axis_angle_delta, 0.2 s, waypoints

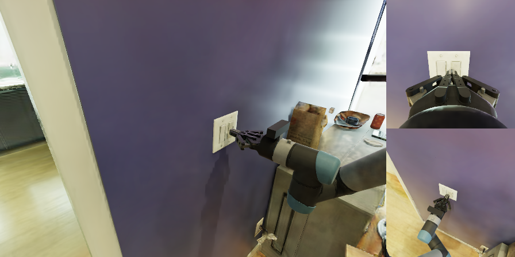R 574 -147 372, 98 -20 -1, -20 -98 -1, 1. Camera 341 439 688, 52 -74 -44, -82 -57 -1

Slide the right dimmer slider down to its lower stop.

position: -0.6 -3.6 2.9; rotation: -0.64 -0.59 -0.50 0.2; gripper: 0.0
